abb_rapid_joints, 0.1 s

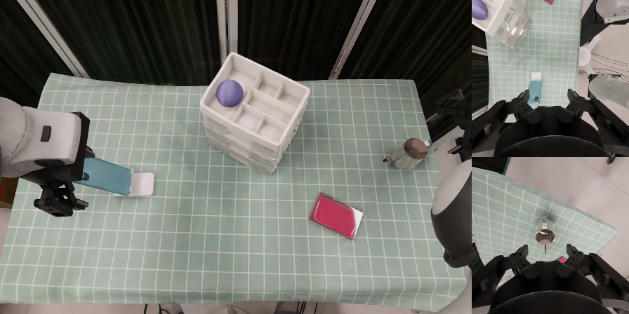R joints -26 34 -12 -91 17 106 -21, 524 -571 150, -14 31 -94, -93 -38 2, 85. L joints -4 -38 0 -151 -8 114 43, 349 203 327, 2 -12 -99, -100 -3 -2, 85. Camera 175 -64 878, 37 0 -93, 1 -100 0
T_ROB_R: MoveAbsJ [-25.7,34.2,-11.8,-91.3,16.7,106.3,-20.6], vmax, fine, tool0;
T_ROB_R: g_MoveTo 84.6;
T_ROB_L: MoveAbsJ [-3.8,-38.4,0.4,-151.1,-7.6,114.3,42.8], vmax, fine, tool0;
T_ROB_L: g_MoveTo 84.9;

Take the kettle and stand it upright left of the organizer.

T_ROB_R: MoveAbsJ [-26.7,37.4,-11.3,-86.9,17.2,104.9,-21.4], vmax, fine, tool0;
T_ROB_R: g_MoveTo 84.5;
